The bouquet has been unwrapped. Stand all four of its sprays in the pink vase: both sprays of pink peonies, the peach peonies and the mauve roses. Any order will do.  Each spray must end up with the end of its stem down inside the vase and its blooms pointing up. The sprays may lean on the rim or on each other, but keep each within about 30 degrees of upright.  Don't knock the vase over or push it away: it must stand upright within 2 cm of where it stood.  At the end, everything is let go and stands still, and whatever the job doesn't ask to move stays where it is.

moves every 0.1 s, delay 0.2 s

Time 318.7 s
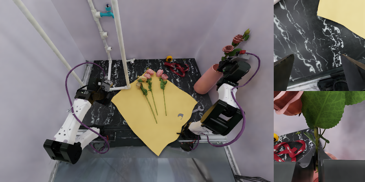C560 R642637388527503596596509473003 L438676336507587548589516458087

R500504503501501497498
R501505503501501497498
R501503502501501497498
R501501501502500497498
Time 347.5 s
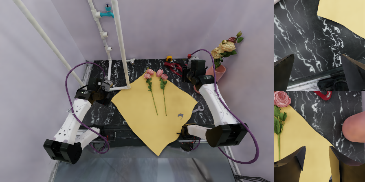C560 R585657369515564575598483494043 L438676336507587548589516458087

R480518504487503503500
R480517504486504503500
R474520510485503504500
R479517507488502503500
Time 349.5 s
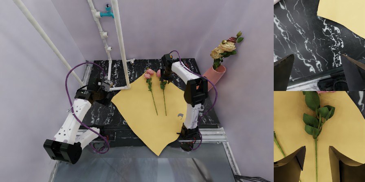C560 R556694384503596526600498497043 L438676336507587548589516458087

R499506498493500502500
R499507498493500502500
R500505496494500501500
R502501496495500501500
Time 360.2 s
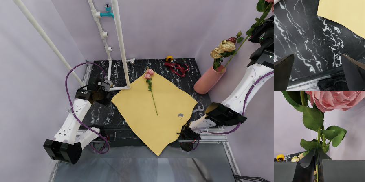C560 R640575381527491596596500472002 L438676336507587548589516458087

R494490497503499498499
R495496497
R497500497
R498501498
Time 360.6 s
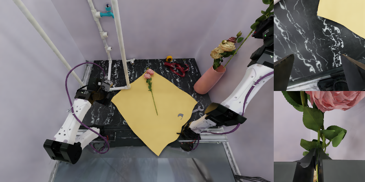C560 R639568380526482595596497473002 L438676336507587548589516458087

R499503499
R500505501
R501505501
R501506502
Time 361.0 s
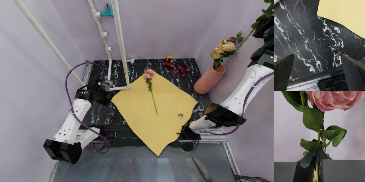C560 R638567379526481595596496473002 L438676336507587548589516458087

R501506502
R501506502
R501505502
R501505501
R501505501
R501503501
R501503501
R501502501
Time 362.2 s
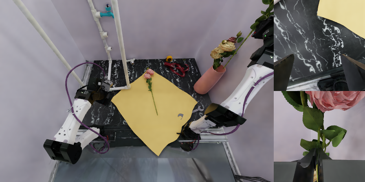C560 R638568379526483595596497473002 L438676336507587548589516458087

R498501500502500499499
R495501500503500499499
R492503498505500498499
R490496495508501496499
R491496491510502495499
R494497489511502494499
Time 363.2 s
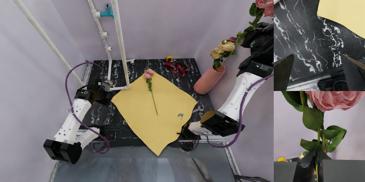C560 R634580378524482595597498475002 L438676336507587548589516458087

R505519498508503494499
R505518498507503493499
R505515499507503492499
R505520500507504491499
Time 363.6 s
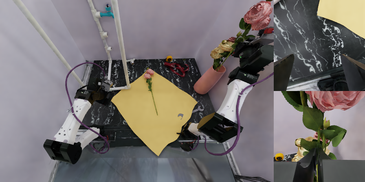C560 R634595379524482595597498475002 L438676336507587548589516458087

R504514500506504492499
R504515501505504491499
R504516501505504491499
R505523502505504490499
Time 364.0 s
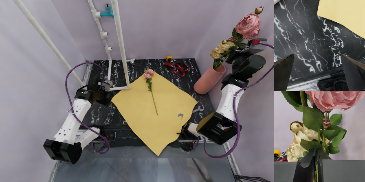C560 R635606380524482595597496475002 L438676336507587548589516458087

R505518501504504492499
R504517502505504491499
R504518502505504491499
R504527504504504491499
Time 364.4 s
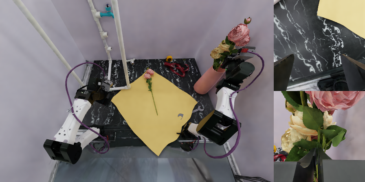C560 R635617381524482595596492474002 L438676336507587548589516458087

R505524504503504492499
R505520503504504492499
R504516502504504492499
R503515500504504493499
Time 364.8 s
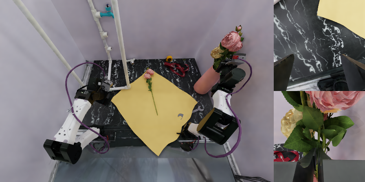C560 R634627382524480595596488473002 L438676336507587548589516458087

R504513501504504494499
R504510501504503495499
R504508501503503495499
R504507501503503496499
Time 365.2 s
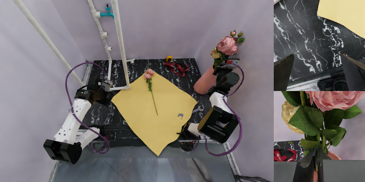C560 R633633382524478595595484472002 L438676336507587548589516458087

R503507501502503496499
R503509501502503497499
R504511501502503497499
R504510501501503498499
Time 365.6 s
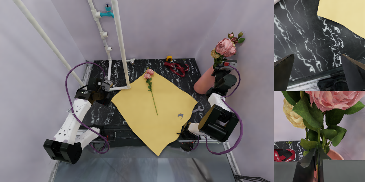C560 R633635382524476594594482472002 L438676336507587548589516458087

R504506501501502498499
R504503501501502498499
R504501501501502498499
R504502501
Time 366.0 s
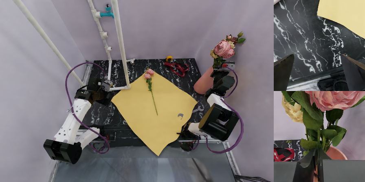C560 R633637381524476594594482471002 L438676336507587548589516458087

R504502501
R504502501
R503502501
R503501500
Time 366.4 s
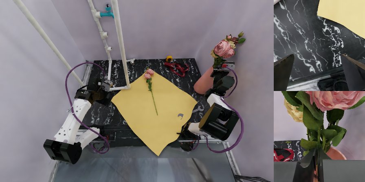C560 R633637382524475594594481471002 L438676336507587548589516458087

R502500499
R502500499
R502500499
hold
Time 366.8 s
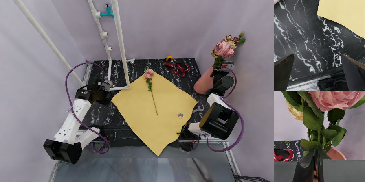C560 R633638382525475594593480470002 L438676336507587548589516458087

hold
R500500500500500500540
R500500500500500500540
R500500500500500500534
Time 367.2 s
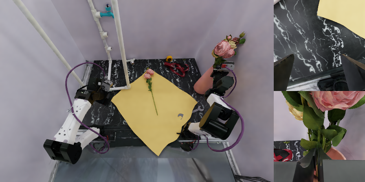C560 R634638382525474593593480470005 L438676336507587548589516458087

R499501500500500501505
hold
hold
hold
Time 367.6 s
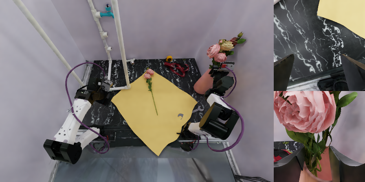C560 R634637382526474593593480469043 L438676336507587548589516458087

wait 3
R496499491499499500500
R493497482
R485496470496499501500
R478492463494498501500
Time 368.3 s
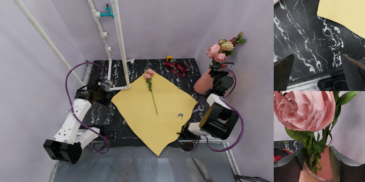C560 R634638381526475593593480469043 L438676336507587548589516458087

R479494465493498501500
R475504471487497503500
R470518477481497505500
R465527480475497507500
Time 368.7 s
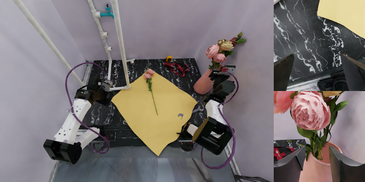C560 R627632370525474593593479469043 L438676336507587548589516458087

R472524487480497505500
R472521491480499504500
R472519494480500504500
R463516493479500504500
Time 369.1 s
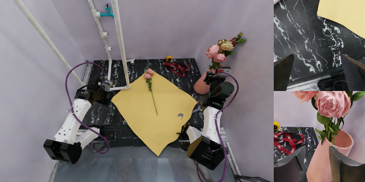C560 R616636364522489597595479476043 L438676336507587548589516458087

R472506492485500501500
R476506492485502501500
R476510494484503501500
R467512497481502502500
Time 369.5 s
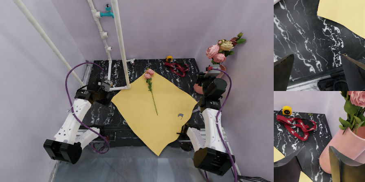C560 R604641364518507598596479484043 L438676336507587548589516458087

R475507498486502501500
R479510498485504502500
R479512499485505502500
R469512502483503503500
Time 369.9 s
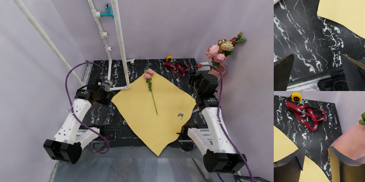C560 R593645364515522596597477490043 L438676336507587548589516458087

R476506502488502503500
R480507502487504503500
R479509502487505503500
R468510506485503504500
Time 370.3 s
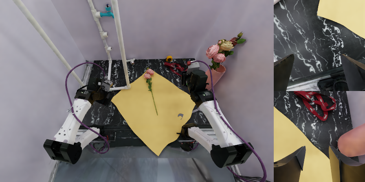C560 R583651365513537592597476495043 L438676336507587548589516458087

R474507504489502504500
R477509504488503504500
R476509504487503504500
R468510508485502504500
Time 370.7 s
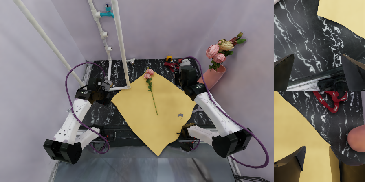C560 R573656367512550586597478499043 L438676336507587548589516458087

R474508506488501504500
R476512504487502503500
R475512504486502504500
R467513509484501504500
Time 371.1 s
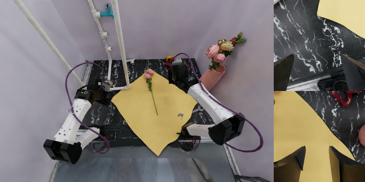C560 R564661370511561578598480502043 L438676336507587548589516458087

R473511506488501504500
R474515504486500504500
R472516503485500505500
R464516509483499506500
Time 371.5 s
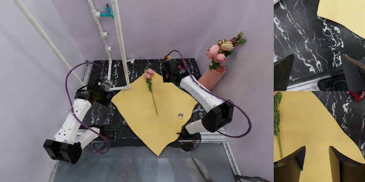C560 R556666373511571569598481504043 L438676336507587548589516458087

R471514505486499505500
R473518502484499505500
R473519501483499505500
R466520507482498506500
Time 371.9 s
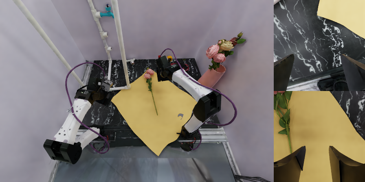C560 R547673377509580560599484507043 L438676336507587548589516458087

R472518503485498505500
R475522499483498504500
R476522499482499504500
R473522505482499505500
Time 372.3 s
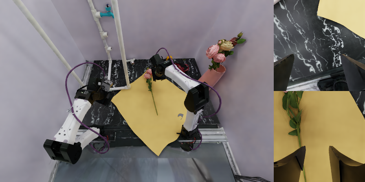C560 R539680381505587548599489510043 L438676336507587548589516458087

R478521501484499504500
R485522494484499504500
R490516491486499504500
R490512495488499504500
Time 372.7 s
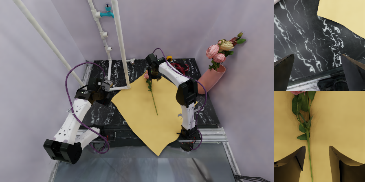C560 R532688385503593537599493512043 L438676336507587548589516458087

R491511497489499503500
R493511496489499503500
R495509495490499502500
R497506494491500502500
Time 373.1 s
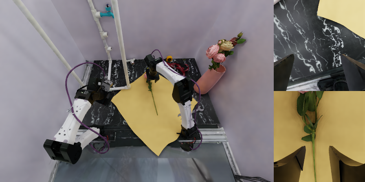C560 R528693385500596529599496514043 L438676336507587548589516458087

R499504495492500502500
R499505495492500502500
R499505496492500502500
R501503496493500502500
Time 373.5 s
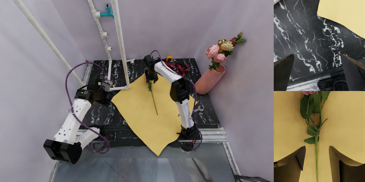C560 R527696386499597524599497515043 L438676336507587548589516458087

R502500495494500501500
R504498494495500501500
R504496495496501501500
R504497496496501501500
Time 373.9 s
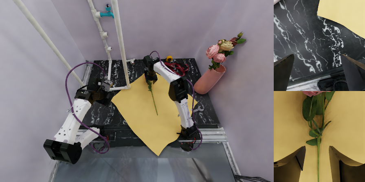C560 R525698386498598521599499515043 L438676336507587548589516458087

R504497496496501501500
R504497497497501501500
R504499497
R503501498
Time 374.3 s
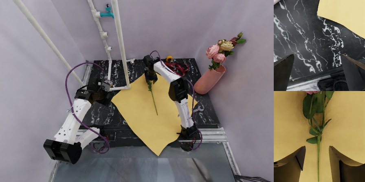C560 R526697385498598520599499515043 L438676336507587548589516458087

R501501498
hold
hold
hold
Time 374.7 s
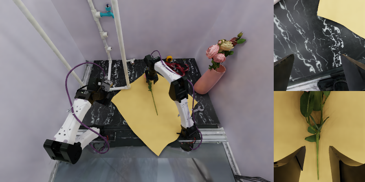C560 R527697385497598518599500514043 L438676336507587548589516458087

R499512503
R499521505
R499528506
R499525506
R499523507
R499519508
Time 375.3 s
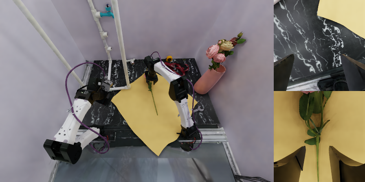C560 R527701385498598517599500514043 L438676336507587548589516458087

R499518507
R500518506
R500518506
R500517506
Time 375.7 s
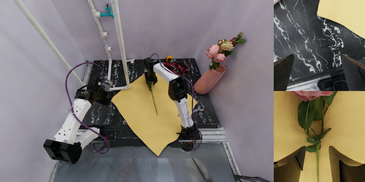C560 R526705386497598518599500514043 L438676336507587548589516458087

R501517505
R501516504
R501513503
R501510503
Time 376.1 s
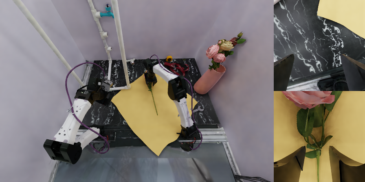C560 R526708387497598518599500514043 L438676336507587548589516458087

R501508503
R501507502
R502507502
R501507502
